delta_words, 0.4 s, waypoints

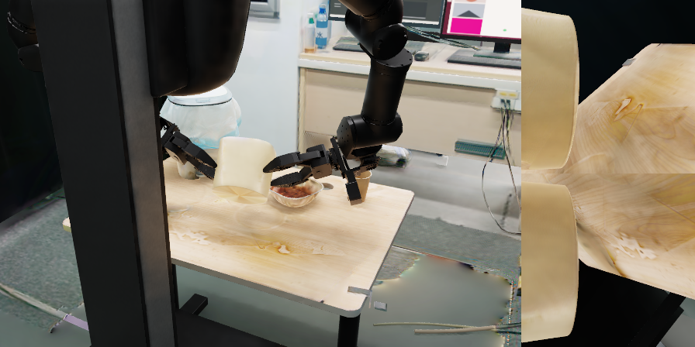R 14 544 1155, -95 30 -4, -20 -72 -67, 85. L -98 546 1182, 81 31 -50, 15 72 68, 86. Camera 680, 0 42 91, 100 0 0

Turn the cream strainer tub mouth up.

R left 6 down 2 near 6 tipaway 14 ccw 1 tipright 8 close 5 L right 10 down 2 tipaway 16 cw 8 tipright 1 close 6
